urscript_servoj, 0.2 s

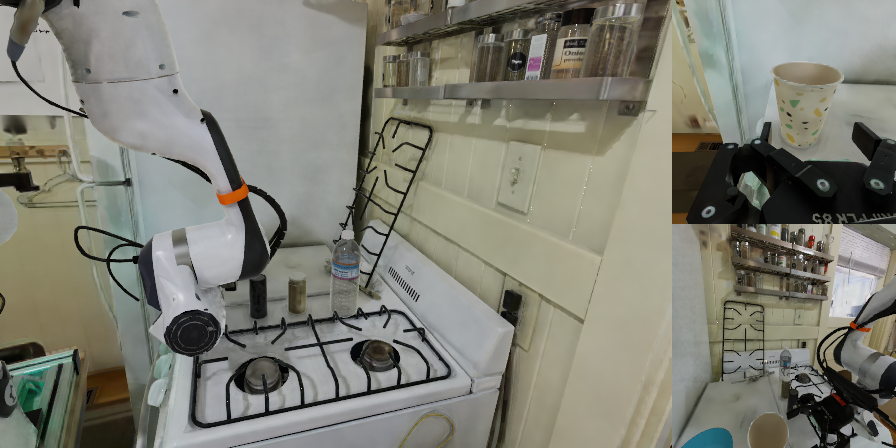R joints -30 14 31 -159 95 113 6, 336 245 103, 14 96 -24, 99 -14 2, 87. Camera 252 -535 496, 45 83 -33, 89 -46 5
servoj([-0.5242, 0.2514, 0.5396, -2.7786, 1.6662, 1.9639, 0.1061])
rq_move(0)

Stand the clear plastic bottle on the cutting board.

servoj([-0.6434, -0.0180, 0.4293, -2.8250, 1.3428, 1.7984, 0.3218])
